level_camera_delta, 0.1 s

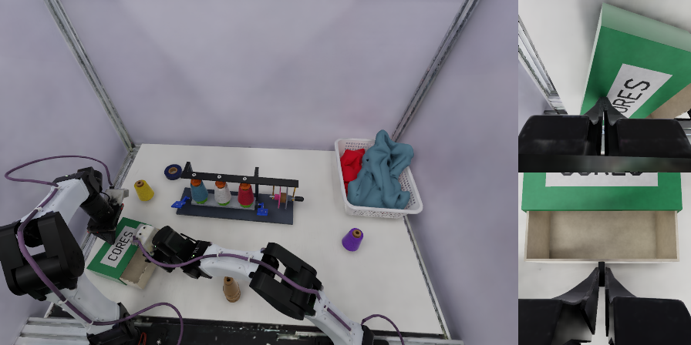R -313 798 303, -80 55 25, 29 0 96, 8. L -466 773 357, 0 100 0, 100 0 -2, 0. Camera 849, 0 77 63, 100 0 0

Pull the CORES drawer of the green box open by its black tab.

R519502495498500498492 L504507493497500499500
